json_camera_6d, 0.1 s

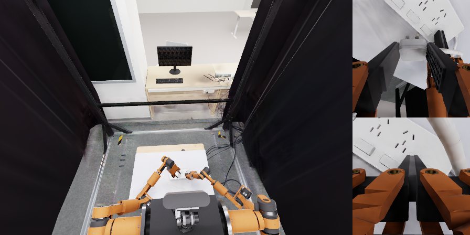R 99 569 1444, -30 30 91, 77 -48 42, 0. L 20 540 1350, 35 66 67, 63 -69 35, 34. Camera 1511, 0 -65 -76
{"right": {"position": [0.099, 0.569, 1.444], "rotation": [-0.561, -0.824, 0.081, 0.770, -0.484, 0.416], "gripper": 0.000}, "left": {"position": [0.020, 0.540, 1.350], "rotation": [-0.694, -0.295, 0.657, 0.628, -0.695, 0.351], "gripper": 0.034}}

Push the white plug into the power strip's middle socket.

{"right": {"position": [0.098, 0.571, 1.446], "rotation": [-0.562, -0.823, 0.084, 0.770, -0.483, 0.418], "gripper": 0.000}, "left": {"position": [0.019, 0.540, 1.351], "rotation": [-0.696, -0.294, 0.655, 0.626, -0.695, 0.353], "gripper": 0.000}}
